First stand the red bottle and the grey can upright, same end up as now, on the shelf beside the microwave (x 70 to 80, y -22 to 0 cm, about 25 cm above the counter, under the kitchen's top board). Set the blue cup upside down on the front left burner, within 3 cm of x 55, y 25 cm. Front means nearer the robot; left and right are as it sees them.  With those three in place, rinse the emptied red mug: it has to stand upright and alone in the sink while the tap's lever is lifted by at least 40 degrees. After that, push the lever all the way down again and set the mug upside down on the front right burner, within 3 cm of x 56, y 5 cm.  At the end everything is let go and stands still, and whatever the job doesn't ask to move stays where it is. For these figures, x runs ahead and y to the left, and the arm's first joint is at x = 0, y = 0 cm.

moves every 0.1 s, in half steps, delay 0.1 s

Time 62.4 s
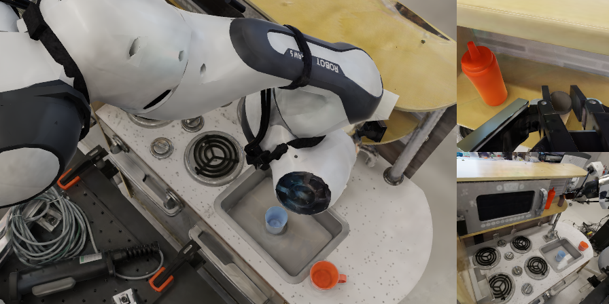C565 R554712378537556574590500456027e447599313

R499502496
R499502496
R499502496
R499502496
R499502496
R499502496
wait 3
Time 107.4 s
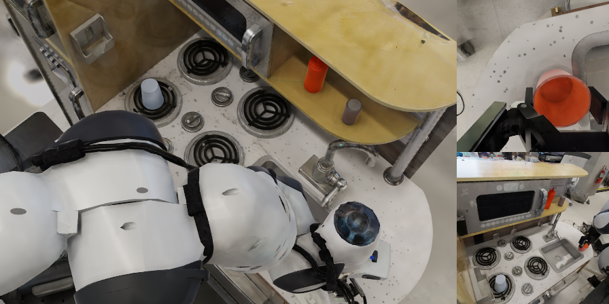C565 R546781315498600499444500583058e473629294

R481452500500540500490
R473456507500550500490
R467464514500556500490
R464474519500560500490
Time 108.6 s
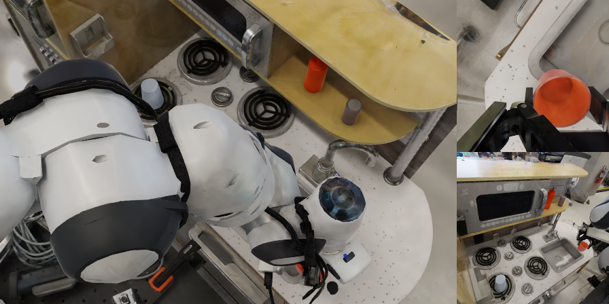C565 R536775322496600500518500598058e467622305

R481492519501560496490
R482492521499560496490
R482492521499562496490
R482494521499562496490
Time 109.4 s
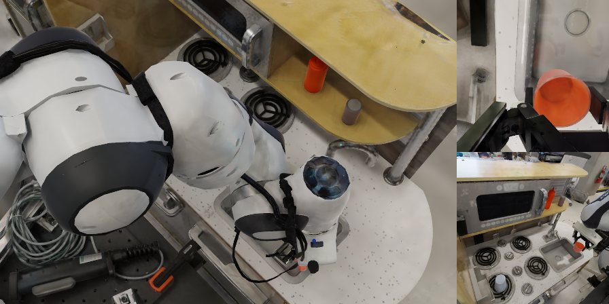C565 R532774331498600501569501573058e462621316

R485500522499562498490
R487502524499562498490
R487504524499562498490
R490506525499562498490
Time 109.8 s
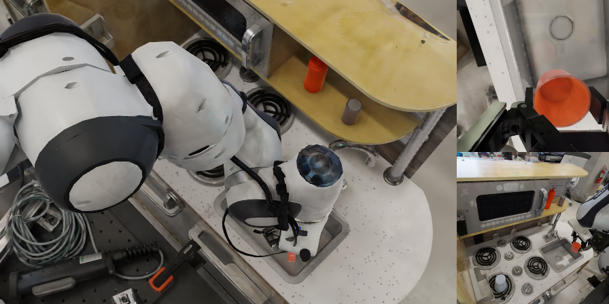C565 R530773335498600501587501550058e459621320

R490508525499560498490
R492512526499560498490
R495516527499562498490
R497522529499562498490
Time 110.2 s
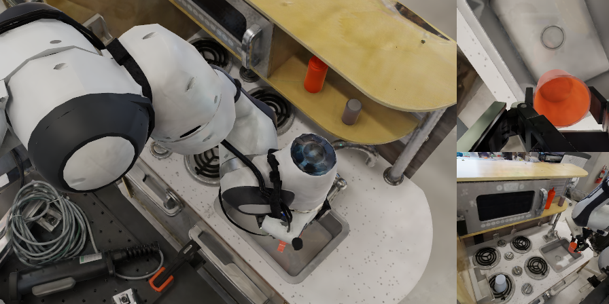C565 R528773340499600502597501524058e456621325

R500526530499562498490
R502536531499560498490
R504546530499560498490
R506568528499552498490
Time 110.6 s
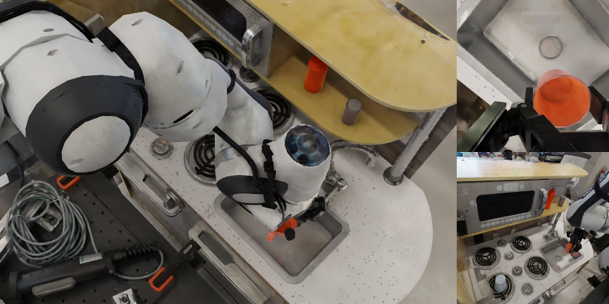C565 R526776344499600502600501495058e454624329

R508584523499542498490
R511576513499528498490
R514576510499522498490
R514570510501516496490
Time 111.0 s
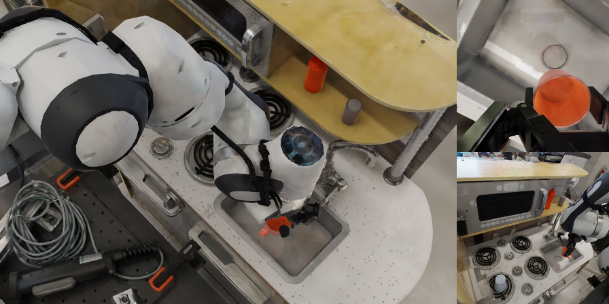C565 R525785346498600500598502480058e454631332

R515564512502514495490
R515550512502512495490
R517544511502510495490
R519540510504508494490
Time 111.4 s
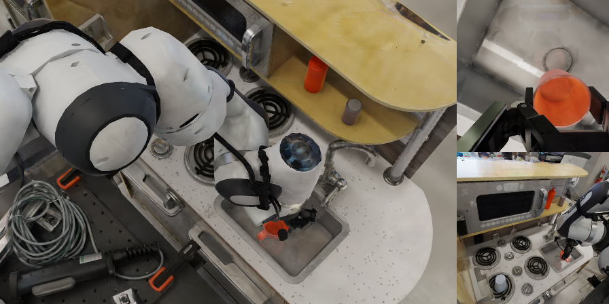C565 R525791346498600500597502477058e455637333

R516538509504508494490
R515532507504508494490
R515532505504508494490
R517532505504508494490
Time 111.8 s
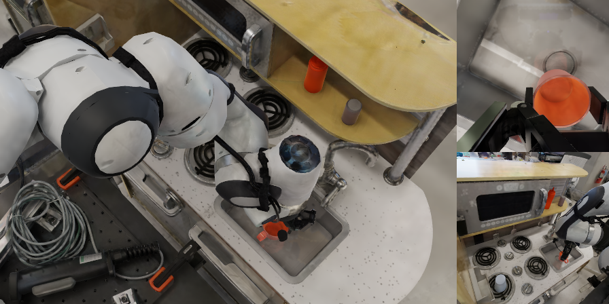C565 R525794347498600499597502477058e455640334

R517534507504508494490
R517534507504508494490
R517530505504508494490
R517524505504508494490
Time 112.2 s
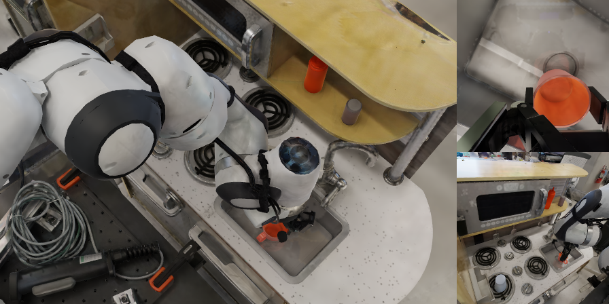C565 R525796347498600499597502477058e456642334

R517520505504506494490
R517516505504506494490
R515516505504506494490
R515516505504508494490
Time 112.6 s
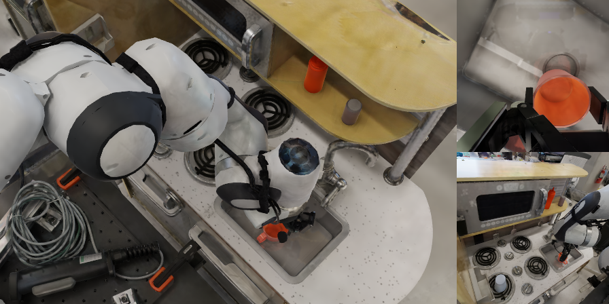C565 R525797347498600499597502476058e456644334

R511514502505506496490
R509512501
R504506501
hold
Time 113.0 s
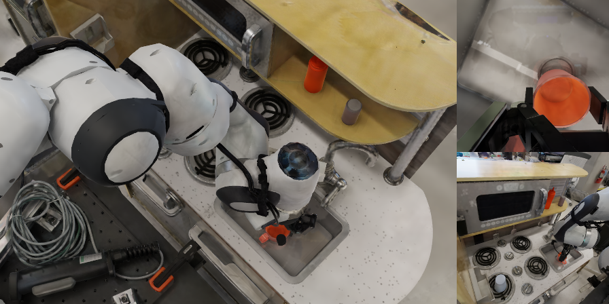C565 R527799347500600501596500473058e457645333

hold
hold
hold
R498500501500498500514
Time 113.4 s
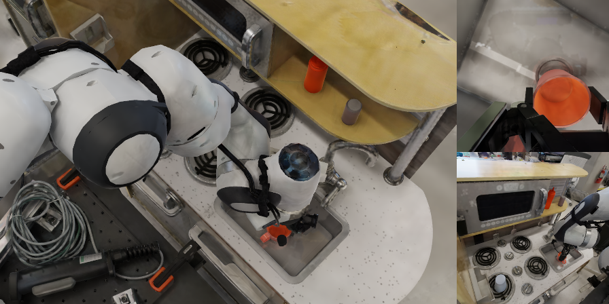C565 R527799348500600502596500473058e457645333

R498500501500498500514
R497500499500498500514
R497498499500498500508
R501496497
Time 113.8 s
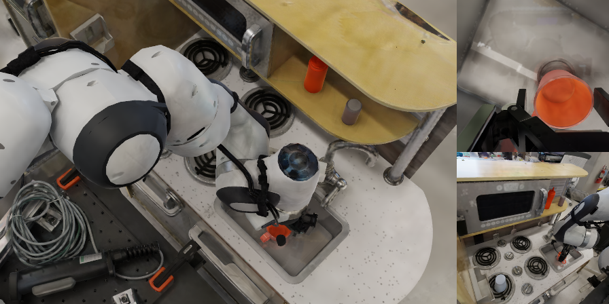C565 R526799348500600502596500473072e457645333

R502494499
R502450499
R501406497
R499390498498498501500
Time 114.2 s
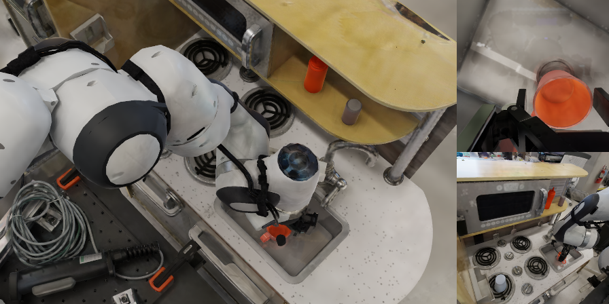C565 R528797348501600502597499474072e457643333

R489386493499496503500
R478408491497484503500
R471432485495474504500
R472450480494462502500
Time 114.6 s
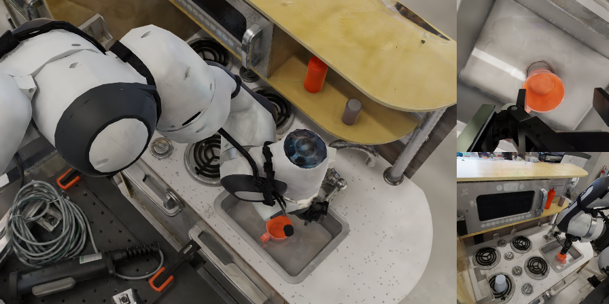C565 R531784350503600504598497479072e455635332

R475460477494454500500
R482466479493448498500
R485468482495444498500
R486468486497444497500
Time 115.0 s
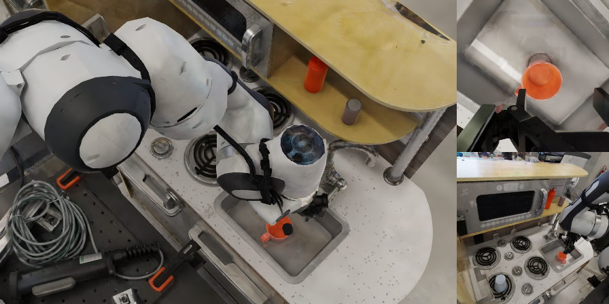C565 R530781348505600503600495503072e455631331

R488470485499442496500
R488470485499442496500
R488470485499442496500
R488472485499442496500
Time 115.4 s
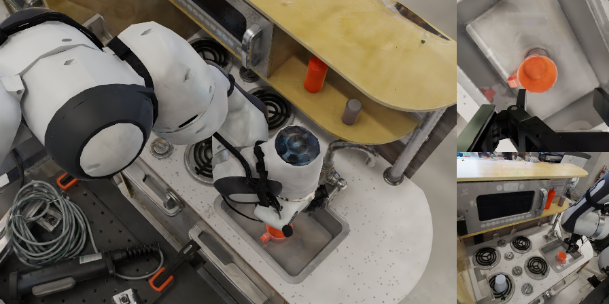C565 R531780347507600504595492531072e456628328

R489472487499442496500
R489474487497442497500
R487474488497442497500
R488474489497442497500
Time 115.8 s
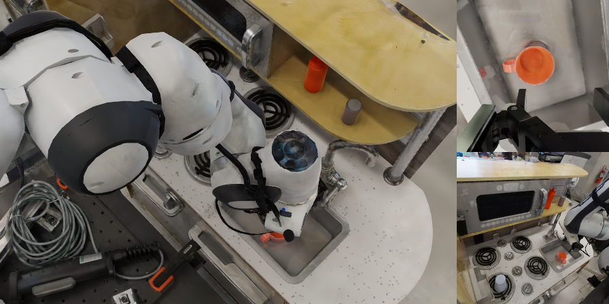C565 R532778346509599506582489557072e459626324

R488476489499442496500
R490476491499440496500
R490476489499440496500
R490478491498440494500
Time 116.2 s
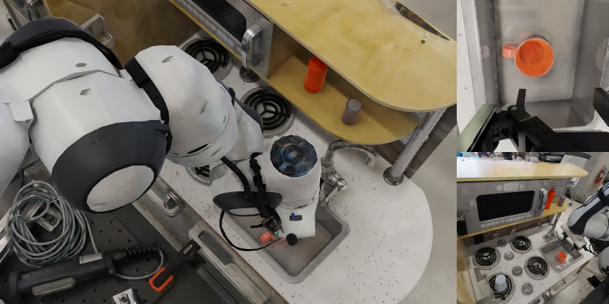C565 R533777346510599509562487577072e461625319

R490478491496442495500
R491478493496442495500
R492480494496442495500
R492480496495440493500
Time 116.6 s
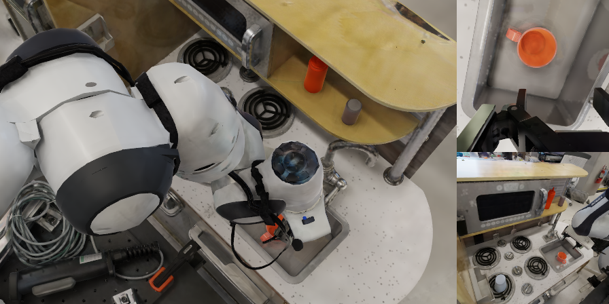C565 R535776345512599511537485592072e464624314

R494482496495440493500
R496484499495440493500
R496484501495442493500
R501486504495442491500
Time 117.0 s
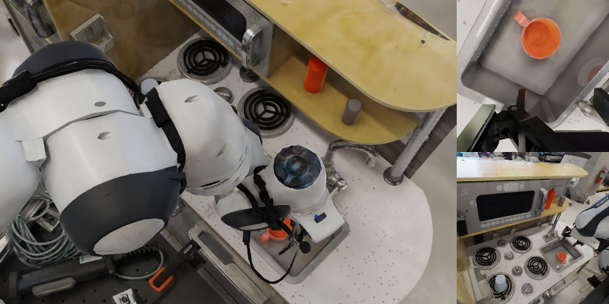C565 R536775345513598513509486599072e466624310

R506488506494442489500
R510490511494442489500
R514494514494442489500
R518498515493442487500
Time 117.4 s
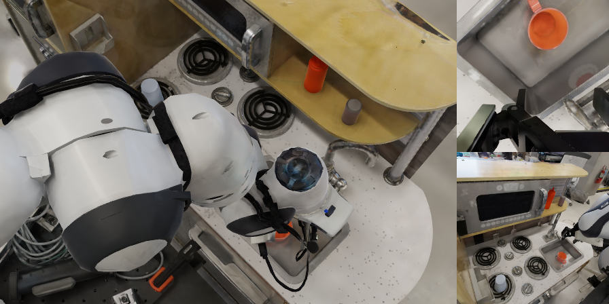C565 R539773346514598515480488597072e468624306

R521502516493442487500
R523508517493442487500
R524512519493440487500
R526518520495442487500
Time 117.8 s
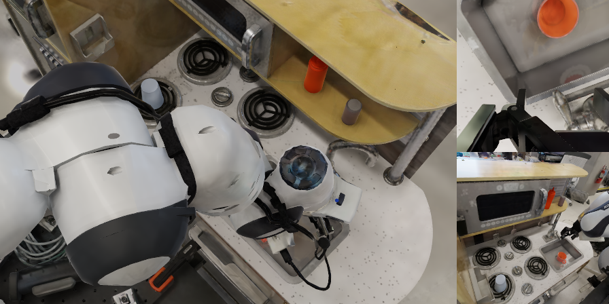C565 R542772348516597516453493588072e469625303

R528522520495442487500
R529530522496450489500
R529536522497456491500
R523542522495470493500
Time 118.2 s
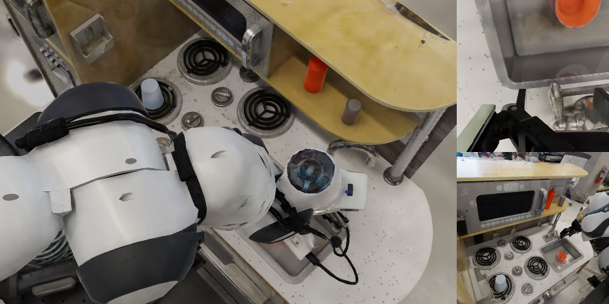C565 R547774351518597519433498574072e472630300

R517544519497480497500
R510542518497486499500
R505532515496490499500
R504528511496492501500
